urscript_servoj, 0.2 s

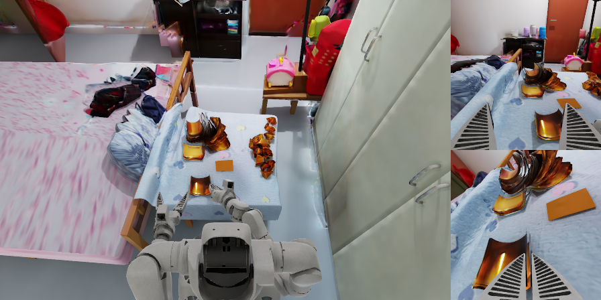R joints -63 -6 -28 -116 46 -41 -30, 482 97 44, 67 44 -60, 14 -87 -48, 7. L joints 126 -18 -6 -164 4 18 -20, 343 258 242, 94 -1 -35, 0 -100 2, 119. Camera -170 -17 1381, 56 3 -83, 1 -100 -2
servoj([-1.0947, -0.1079, -0.4838, -2.0302, 0.8044, -0.7180, -0.5226]) # right
rq_move(241) # right
servoj([2.1939, -0.3188, -0.1066, -2.8662, 0.0745, 0.3085, -0.3526]) # left
rq_move(2) # left

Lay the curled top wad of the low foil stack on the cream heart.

servoj([-1.0966, -0.1088, -0.4866, -2.0297, 0.8021, -0.7144, -0.5199]) # right
rq_move(245) # right
